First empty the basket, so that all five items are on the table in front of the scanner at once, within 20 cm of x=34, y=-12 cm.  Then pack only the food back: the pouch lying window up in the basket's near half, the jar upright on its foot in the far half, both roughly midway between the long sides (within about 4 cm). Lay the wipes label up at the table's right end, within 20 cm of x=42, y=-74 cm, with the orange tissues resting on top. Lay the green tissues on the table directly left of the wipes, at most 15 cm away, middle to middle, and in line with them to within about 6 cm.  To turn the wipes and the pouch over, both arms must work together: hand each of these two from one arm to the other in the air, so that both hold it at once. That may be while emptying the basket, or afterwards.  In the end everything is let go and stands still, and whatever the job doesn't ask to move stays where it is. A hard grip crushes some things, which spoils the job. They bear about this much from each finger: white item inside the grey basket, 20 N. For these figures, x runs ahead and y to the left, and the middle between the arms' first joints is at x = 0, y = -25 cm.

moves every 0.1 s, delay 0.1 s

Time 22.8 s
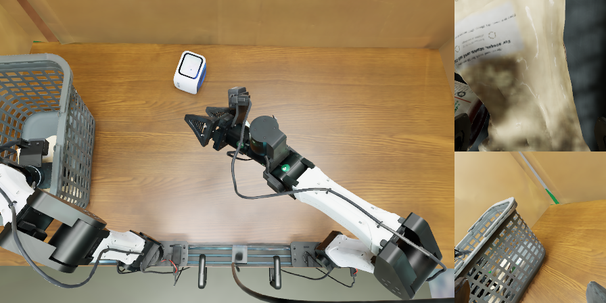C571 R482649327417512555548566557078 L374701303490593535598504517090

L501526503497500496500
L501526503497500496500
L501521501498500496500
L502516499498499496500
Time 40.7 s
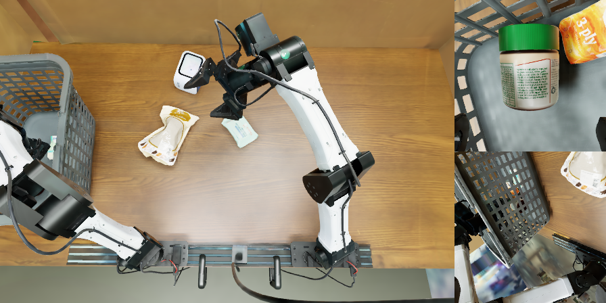C571 R484646334417555487555573459091 L360695301462590480515527595092

R504490498479507503500
R502495498486504503500
R502498498490502502500
R502500498492501501500
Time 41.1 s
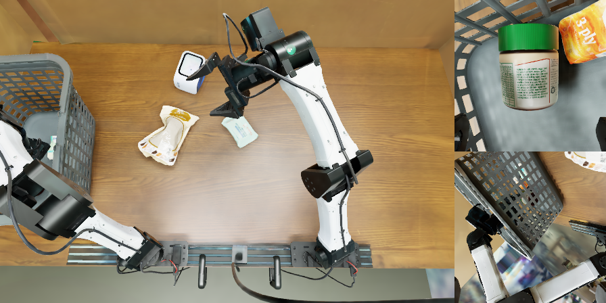C571 R484643334415550485549567444091 L360695301462591480515527595092

R503500498494500501500
R503500499495500501500
R502500500496500501500
hold
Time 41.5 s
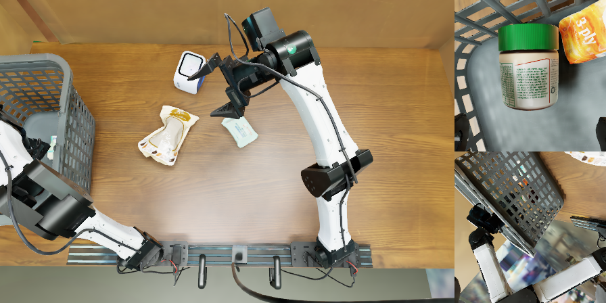C571 R485643334414549484548564441091 L360695301462591480515527595092

hold
hold
hold
hold
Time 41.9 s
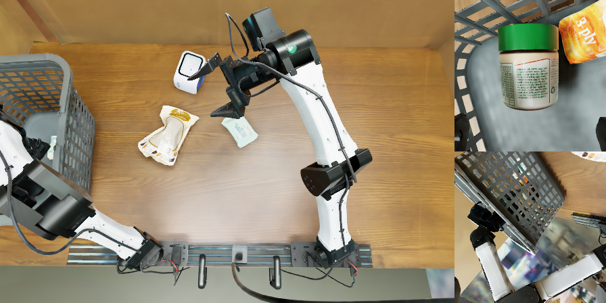C571 R485643334414548483548564440091 L360695301462591480515527595092

hold
hold
L497507496505501502500
L494515492510501503500
L490524489514502503500
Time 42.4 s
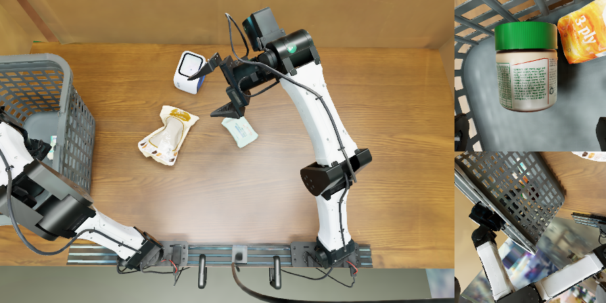C571 R485643334414548483548564439091 L360698301462591482516525596092

L486527486515502504500
L487526491511503502500
L491525495505503499500
L490519501503503500500
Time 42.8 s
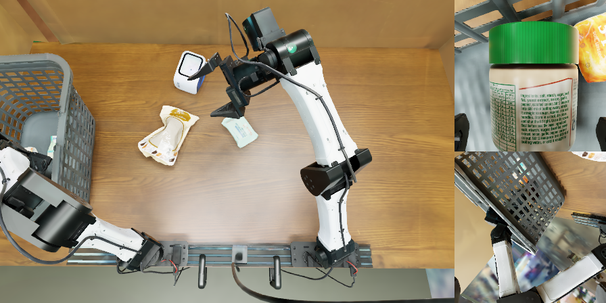C571 R485643334414548483548564439091 L356708297458591494514513598092

L490522501
L495520499500502498495
L498514498499501498495
L498507499500501499490
